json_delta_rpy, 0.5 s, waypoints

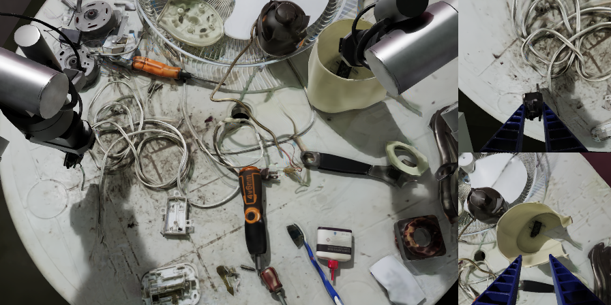R 605 -190 228, 51 0 -86, 1 -100 0, 41. L 435 332 105, 0 0 -100, -18 -98 0, 26. Camera 174 23 979, 30 2 -95, 6 -100 0

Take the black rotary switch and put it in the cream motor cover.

{"right": {"position": {"x": -11.6, "y": 0.8, "z": 12.7}, "rotation": {"roll": -0.2, "pitch": 0.6, "yaw": -0.3}, "grip": 0.40}, "left": {"position": {"x": 0.0, "y": 0.2, "z": -0.2}, "rotation": {"roll": -0.1, "pitch": 0.0, "yaw": -0.1}, "grip": 0.00}}
